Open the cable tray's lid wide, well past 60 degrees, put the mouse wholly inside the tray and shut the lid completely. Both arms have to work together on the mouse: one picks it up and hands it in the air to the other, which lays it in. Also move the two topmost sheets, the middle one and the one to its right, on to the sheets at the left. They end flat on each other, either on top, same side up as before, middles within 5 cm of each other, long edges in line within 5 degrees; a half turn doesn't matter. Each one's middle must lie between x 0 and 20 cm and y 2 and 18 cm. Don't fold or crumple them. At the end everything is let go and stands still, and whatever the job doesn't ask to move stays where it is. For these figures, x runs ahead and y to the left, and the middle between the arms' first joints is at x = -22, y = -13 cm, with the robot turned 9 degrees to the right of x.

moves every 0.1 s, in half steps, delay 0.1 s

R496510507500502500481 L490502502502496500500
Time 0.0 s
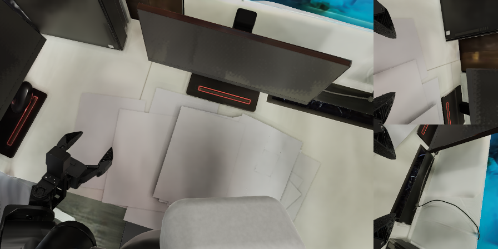C578 R629725283483559579598502519093e574717191 L434757298537558573589501454092e418689171

R493518512498506500482 L479504505502492500500
R486524518498506500484e497498480 L471506507502490500500e474486502
R486522518498506500493e503496470 L471504509502490500500e460482506
R484526512496504499500 L476510502500494502500
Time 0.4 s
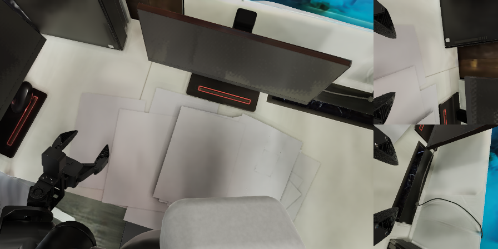C578 R628729286487560579599502514074e573717190 L429758300533556576592501460092e417688171

R485524514496504499500 L478510503502492500500
R485522516498506500500e499498486 L474508504504490499500e475486506
R487520516498506500500e505496480 L475506506502492500500e463480507
R486522512496504499482 L480512501500494500500
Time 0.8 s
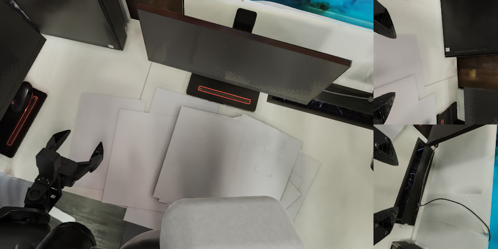C578 R626733289491561579600502509074e572716188 L424759301528554579594502466092e413686171

R485522516498504499482 L478510503502492500500
R486524518498506500485 L474508504502490500500e479490507
R486524518498506500493e505496486 L475506506502490500500e471486509
R486522518498506500500e512494483 L478510503502494500500
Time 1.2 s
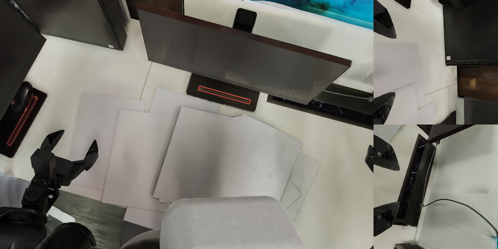C578 R624738292495562578600502505057e571717187 L419760302523553582596502472092e410685172

R486524512496504499500 L476510504502492500500
R485524516498504500500 L475508506502490500500
R487522516498504500500 L477504508502492500500e482494509
R487524516498506500481e507498494 L473504507504492499500e476490510
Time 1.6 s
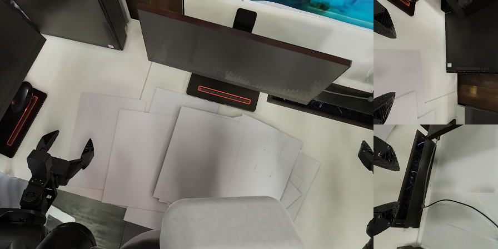C578 R622742295498564577600502501056e571716185 L414761304518551584598502478092e408685173

R488522517498506500481e512496491 L476508504502492500500
R485524514496504501485 L476512502500490500500
R485524516496506501495 L477508506502492500500
R486524518498506500500 L475508506504492499500e490502509
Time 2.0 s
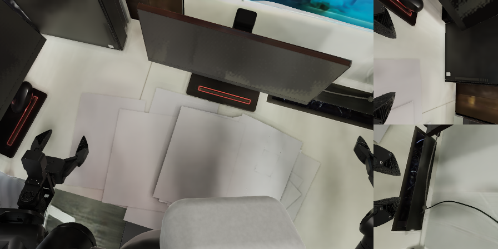C578 R620747298502565576600502496038e571716185 L409762305513550586599503483092e406685175

R486524518498506500500e504498499 L473506507504490499500e488500509
R488524517498506500500e511498495 L477508506502492500500
R489524513496504499500 L479508505500492500500
R487526514496504501481 L477506508502490500500
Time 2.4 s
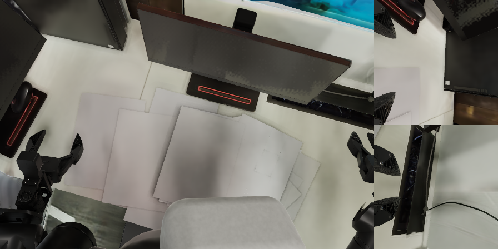C578 R618751301505566575600501492038e571717187 L404763306508548587599503490092e406686176

R486522518498506500481 L475506506504490499500
R486524518498506500485e501500504 L471506507504490499500e492502508
R486524518498506500494e508498500 L471506507502490500500e486500512
R491526513498506499500 L477506506502492500500
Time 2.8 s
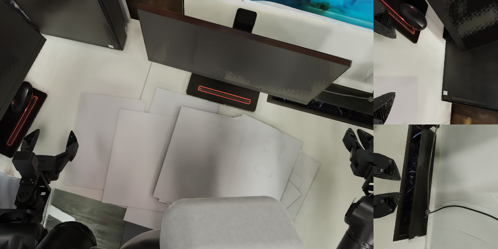C578 R616755305509567574599501487020e569717189 L398764308502546589600502497092e406687177

R487526514496506501500 L477508506502492500500
R484524518496506501500 L475508508502492500500
R486520518e506500507 L475506508502492500500
R485522516498504500481e511498501 L475504506504490499500
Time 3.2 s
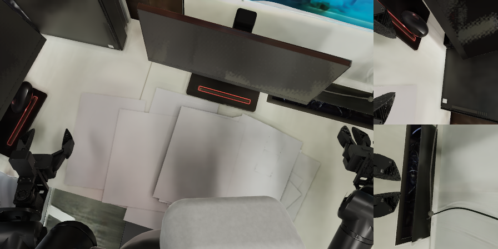C578 R614760308512568572599501483019e568718191 L394766309497545589600502502092e406689179

R491524513498506499481 L473502507504490501500e492504510
R485526516498506500488 L471506507502490500500e488502511
R484524518499506502500 L477508508502492500500
R488522519498506500500e509500510 L475508506502490500500
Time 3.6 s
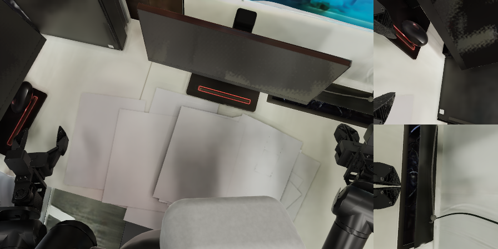C578 R612765310515570570598501478000e568718192 L388766310491543590600502509092e406690180

R488522519498506500500e516498508 L475506506504490499500
R491522515498504499500 L477506506504492499500
R489520515498504500500 L477506506502492500500e493504512
R490514511 L484502504e488498509
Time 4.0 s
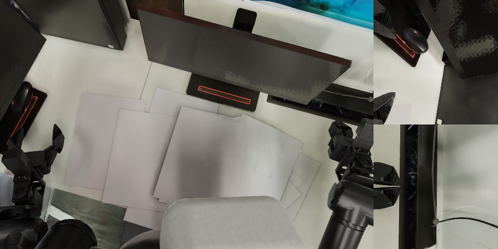C578 R611769314518571569597500474000e570718194 L383767311485541590599501516092e407692182

R495506505e522496497 L489504505502496500500
Re531494490 L484506504502494500500
R503502497 L483506504502494500500
R498504499 L484504504502494500500
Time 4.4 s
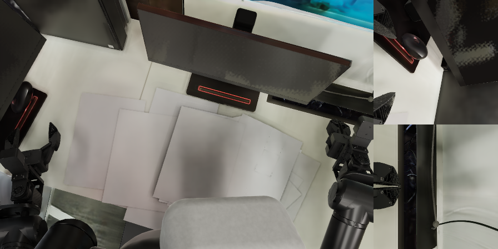C578 R610769315518570569597500474000e572717194 L380768312482540590598501519092e406693183

L484504504502494500500
Re525494492 L486502503e492500508
Re531492490 L486502503502494500500e490498509
R505502497 L490504502
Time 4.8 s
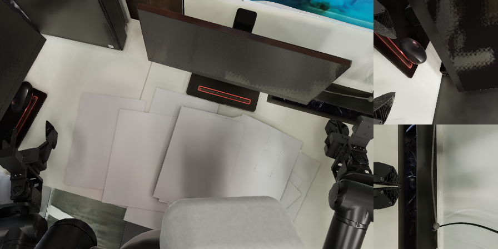C578 R610769315518570569597500474000e573717193 L377768313479539590597501523092e406694185

L494506501
L491502504500496500500
Re527492493 L491502504
Re531492492 L491502504502496500500
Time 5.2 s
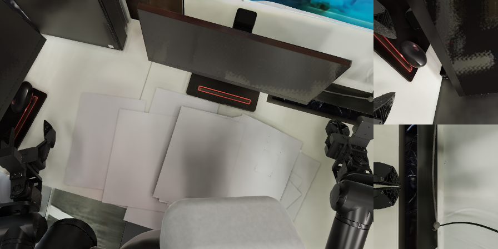C578 R609770315518570569597501474000e575717193 L376768313477539589597501525092e405694186

R505500497 L490504502
L490502502502496500500
L490502502
L488502503502496500500
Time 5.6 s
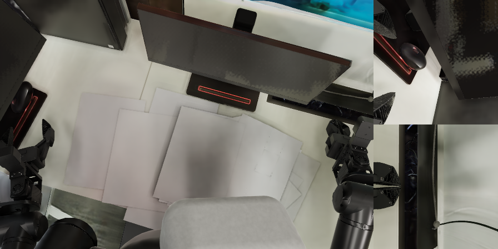C578 R610770314518571568597501474000e578716192 L374769314475538589596500527092e406696186

Re523492494 L488502503
Re523492494 L490500502
L494500501
hold
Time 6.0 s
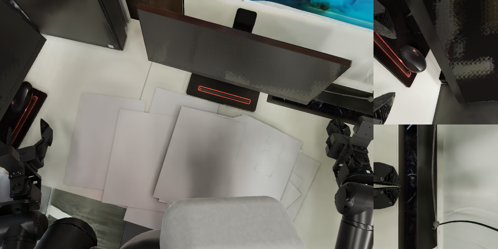C578 R610769314518571568597500474000e580715191 L372770314474538589596500528092e406696187

hold
hold
hold
hold
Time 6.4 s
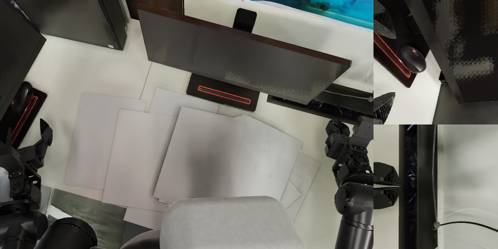C578 R610770314518571569597500474000e580715191 L372770314474538589596500528092e406696187

hold
hold
hold
R502510508 L497502505
R504518516 L494504508
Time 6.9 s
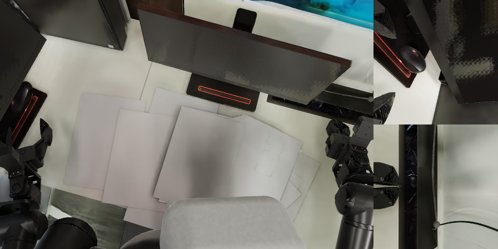C578 R610770315518571569597500474000e581715192 L372770314474538589596500528092e406697188

R505520521 L492504510
R506518523 L492506508
R506520523 L494506510
R503520522 L494508510
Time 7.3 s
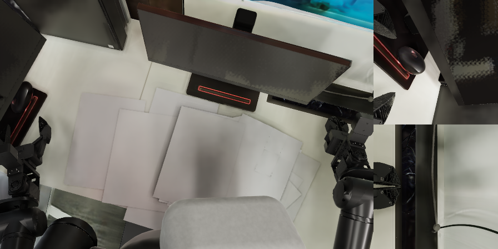C578 R611775319518571568597500474000e582715195 L370771316474537589596500528092e406698190

R503520522e516496521 L494508510
R504518524e517494520 L492510510
R507518521 L493510512
R506518523 L493510514
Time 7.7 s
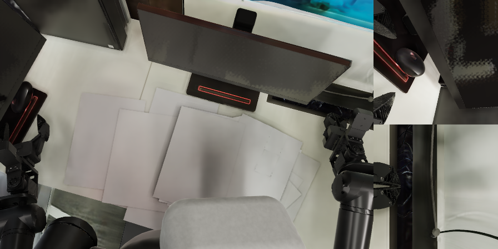C578 R612779323518571568597500474000e583714199 L368772318474537589596500528092e406699192

R506518523 L493512514500502500500
R504516524 L495512512
R504514526 L493512514
R503512528 L492512518500502500500
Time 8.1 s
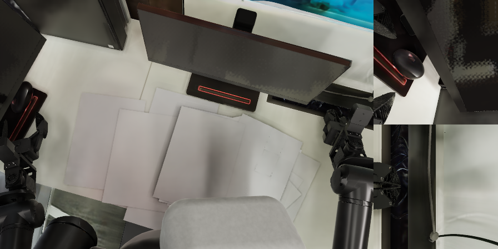C578 R614783327518571568597500474000e584714204 L366774321474537589596500528092e405701196

R503512528 L491512523
R500506518 L495508514
R499490513e513494509 L501506512
R499476513e516494506 L501506512
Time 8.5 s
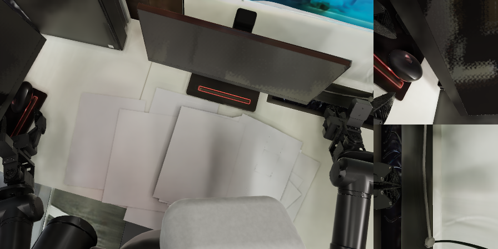C578 R614784330518571568596501474000e585714207 L365775324475537589596500527092e405702199

R504468516 L500506516
R502464518 L500506516
R503458522 L501506514
R506454525 L501506514
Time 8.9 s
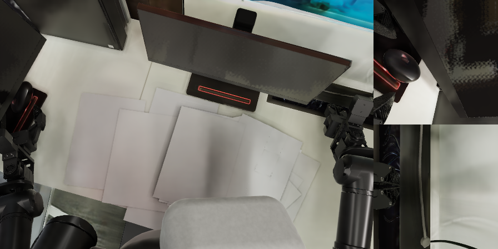C578 R614781331518572567597500474000e587713209 L364775327475537590596500527092e405703202

R508452525 L501506514
R508456523 L502506516
R506468517 L502504510
R506474517 L502504510
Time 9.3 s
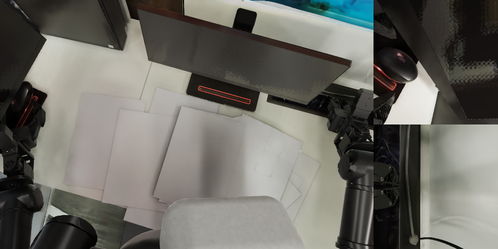C578 R615775334518571568597500474000e588712211 L363775330475536590596500527092e404704205

R509476520 L502506510
R510474524 L503504512
R508476523 L502506510
R506482517 L502506508
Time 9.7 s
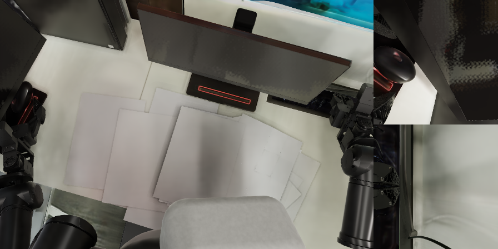C578 R616772337518571568597500474000e588711213 L363776332475537590596500527092e404704206

R506482517 L502506508
R503486514 L503504505
R503488514 L503504505
R504490516 L503504503
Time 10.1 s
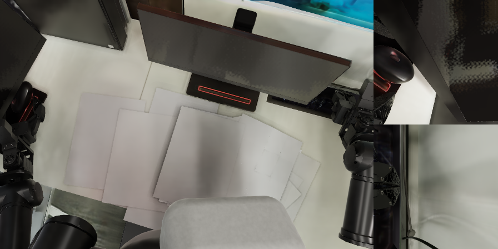C578 R617770339518571568597500474000e589711215 L363776333475537590596500527092e404705208

R504490516 L503504505
R504490516 L503506505
R503490514 L503506505
R503490514 L503504503
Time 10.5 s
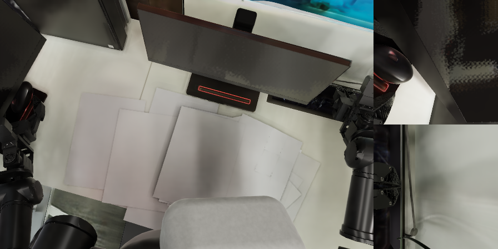C578 R617770341518571568597500474000e589710217 L363776335475537590596500527092e404705209

R503490514 L503504503
R503490514 L503504505
R501492514 L503506505
R502492516 L503504505
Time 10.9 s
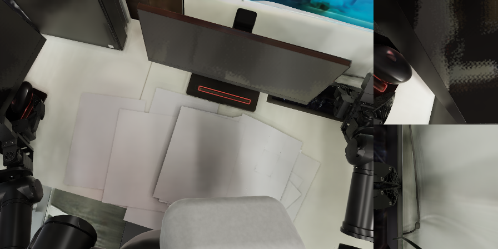C578 R618769342518571568597500474000e590709219 L362776336475537590596500527092e404705210

R502492516e511492512 L503504503
R501490514e511492510 L503504503
R502492510 L503506503
R502492508 L504504501
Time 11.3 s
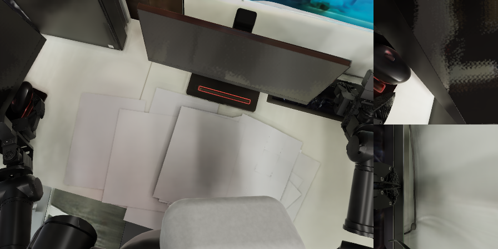C578 R618769344518571568597501474000e591708220 L362776336475537590596500527092e404705210

R501494506 L504504499
R501494506 L504504499
R501494506 L504504499
R501494504 L504502499
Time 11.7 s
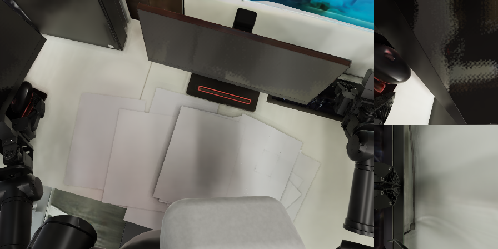C578 R618768344518571568597500474000e591708221 L362777336475537590596500527092e404705211

R500496502
hold
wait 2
L500500500500502500460
L500500500500502500460
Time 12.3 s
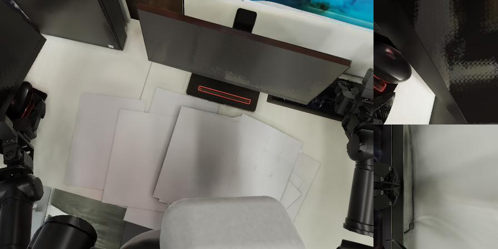C578 R618768345518571568597500474000e591708221 L363777336476537590596500526089e404705211

L498500500500500500460
L498502499500500500474
L500502498500500500482
L500502498498500500482
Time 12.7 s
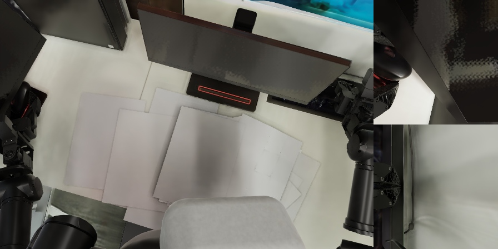C578 R618768345518571568597500474000e591708221 L363776336476537590597500526064e404705211

L500500500500500500482
hold
hold
hold
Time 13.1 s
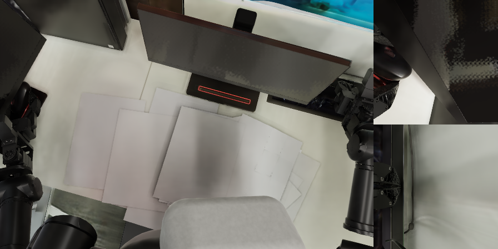C578 R618768345518571568597500474000e591708220 L363777336476537590597500526064e404705210

hold
R498494490500502500519 L504498499
R493490479500502500519 L508494498
R489490472498500500517 L511492495
R488494470498500500507 L511488495
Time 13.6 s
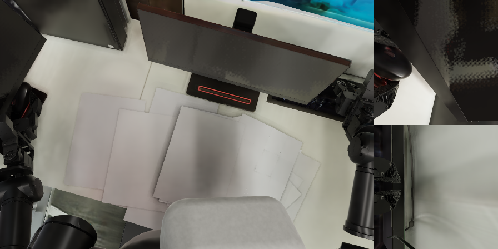C578 R617765342518571568596500474017e590709218 L364776336476537590597500526064e404705209

R491490473 L510486498
R491494471 L508484500
R491494471 L506484499
R491492473 L506484499
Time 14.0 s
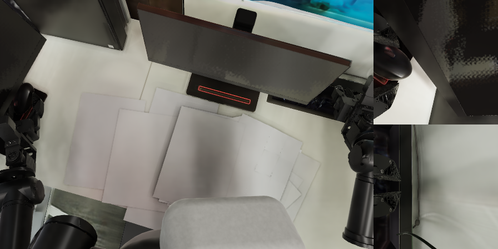C578 R615763337519570569596500474019e590710213 L366775335476538590597500526064e404704207

R491492471498500500519 L511484495
R491492471498500500519 L518480491
R493492471500500500515 L520480491
R491492471500500500506 L520478491
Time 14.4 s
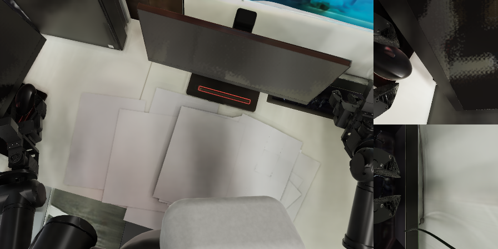C578 R613760333518570569596501474036e589711209 L370773333476538589597500526064e404703203

R490494469 L520478491
R491492471 L520478491
R491492471 L520480491
R489492474 L518480491
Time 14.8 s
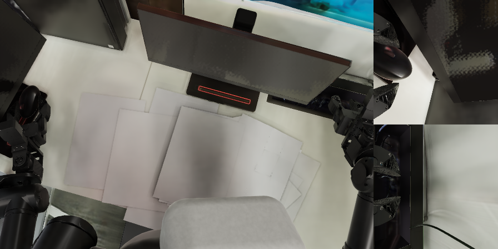C578 R612757327519570569597500474037e588712205 L374770331476538589597500526064e404702199

R487492474498500500520 L520480491
R487492474498500500520 L523480492502502500490
R487492474500500500515 L523478494
R487492472500500500506 L523480492502504500490
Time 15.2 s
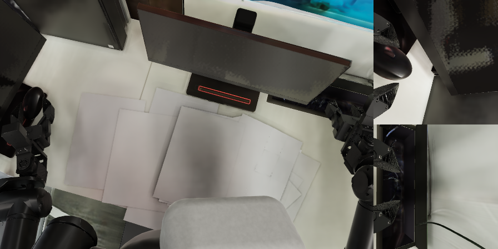C578 R610754323519570569597500474056e587713201 L378767329476537590597500525064e404700196

R486492470 L525480494
R487490472 L525480492502504500490
R489490474 L525478494
R490494478e505496480 L521484495502504500490
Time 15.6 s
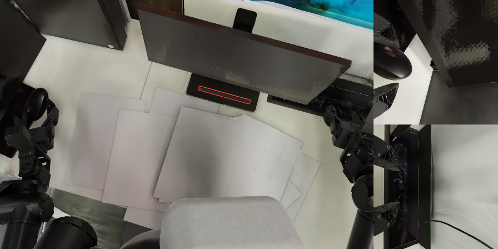C578 R608751318518570569597500474057e586713197 L383764327479537590597499523064e404698193

R485494483499500504500e509496487 L524484496503506497490
R482492484497498505500 L526484496503508497490
R480488486496498507500 L528482497503508497490
R479486489498498509500 L528480497503508497490
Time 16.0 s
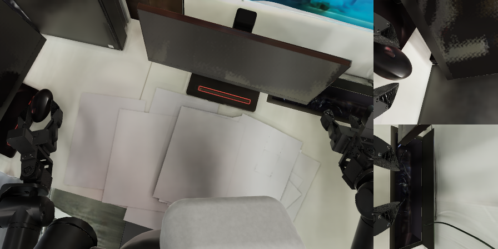C578 R604750315515572567597503476057e587713196 L388762325483536592598497519064e404697190

R480482493500496508500e510496500 L530480497503508497490
R479486489498496507500e517492496 L528480497504508499490e505496486
R484488485497498505500 L529480499503508497490e505496488
R485492489498498507500 L520482499503506497490
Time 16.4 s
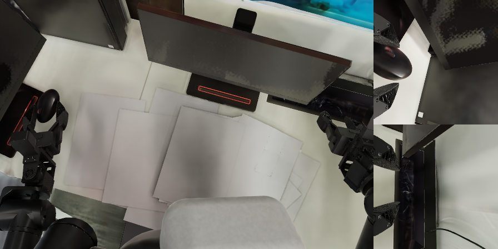C578 R600746313509573567597508478057e588713197 L394760324489535593599495513064e404695188

R482490494498498507500 L518482500504506499490
R478488495498496509500e516494504 L522482497504508499490
R472484497498496509500e523490500 L528480497505508497490
R481490490496496507500 L528482497503508497490
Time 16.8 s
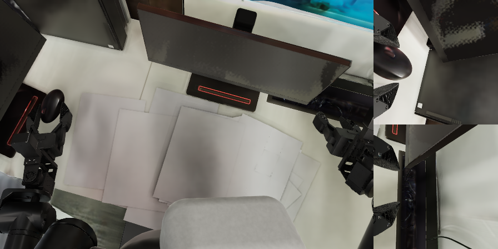C578 R595743312504574567597513480057e588713198 L398757324494534594599494509064e404694186

R476490494498496509500 L528482497503508497490
R480488495498498509500 L528482497504508499490
R476488494496496509500e516492504 L528480497504508499490
R479488497498498509500e530486497 L528482497503508497490
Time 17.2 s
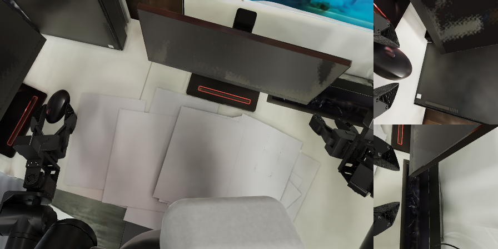C578 R590739311496575566597519483057e589712200 L403755323499532595600492503064e404693185

R482494492496496507500 L526482498503508497490
R473496490496494509500 L526482498503508497490
R476490496498496509500e528484495 L529480499505508497490
R476488496498498509500e540478488 L529480499505508497490
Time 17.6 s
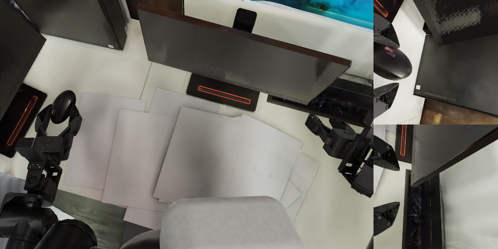C578 R585736310490575566596525486057e593710200 L408752322505531595600490498064e404691184

R476496487493496506500 L530482497503508497490
R472498488494494508500 L528482497504510499490
R476492494496494509500e537476491 L530480497504510499490
R478490493498496507500e542470485 L526482498503508497490
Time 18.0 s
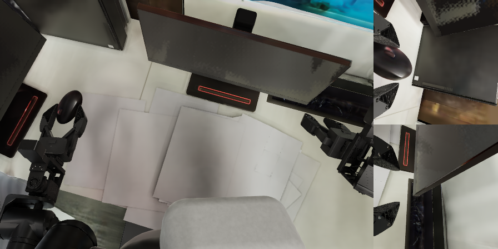C578 R580733309483575564594531488057e599707199 L413750321511529595599489492064e403690183

R478496487495496505500 L528482497503508497490
R470494489496494507500 L526482498503508497490
R475492492496496509500 L528480497503508497490
R476490494496496509500e522482497 L528480497504508499490
